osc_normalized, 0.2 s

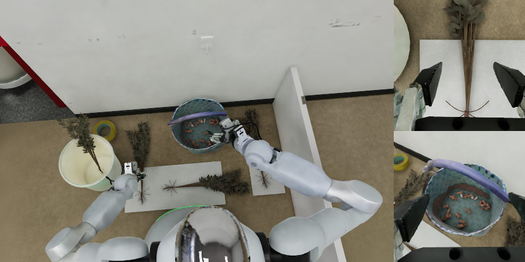R 515 -90 438, 68 39 -62, 50 -87 0, 92. L 422 321 87, 40 0 -92, -2 -100 -1, 64. Camera 22 17 1636, 37 -2 -93, -9 -100 -2

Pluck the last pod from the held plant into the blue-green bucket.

[0.000, 0.000, 0.000, 0.000, 0.000, 0.000, -0.96, -0.073, -0.008, 0.271, 0.001, -0.109, -0.024, -0.47]
